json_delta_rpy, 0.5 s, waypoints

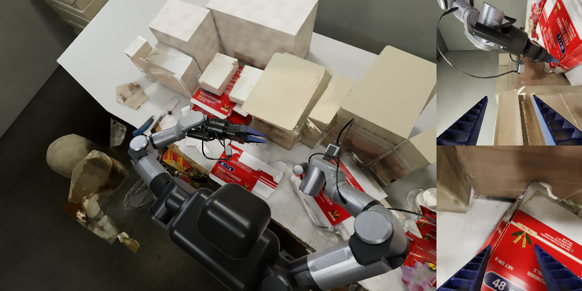R 446 -185 88, 50 -12 -86, 2 -99 15, 67. L 370 81 275, 21 -98 0, 0 0 -100, 70. Camera 117 -117 1176, 14 35 -92, 54 -81 -23

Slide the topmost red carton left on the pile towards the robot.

{"right": {"position": {"x": -5.0, "y": -15.6, "z": 2.5}, "rotation": {"roll": 0.1, "pitch": -0.2, "yaw": -0.2}, "grip": 0.66}, "left": {"position": {"x": 0.2, "y": 0.0, "z": 0.2}}}
